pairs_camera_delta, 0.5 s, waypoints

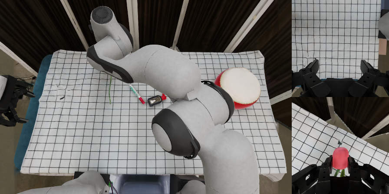R -203 -249 838, -18 7 98, 88 -43 19, 28. L -420 40 563, 16 34 92, 0 94 -35, 85. Camera 853, 1 -35 -94

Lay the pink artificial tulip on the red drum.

R: position x=+140 y=+11 z=-54 rotation rx=-0.3 ry=-1.0 rz=-3.0 grip=-1 | L: position x=+0 y=+0 z=+0 rotation rx=+0.1 ry=+0.0 rz=+0.0
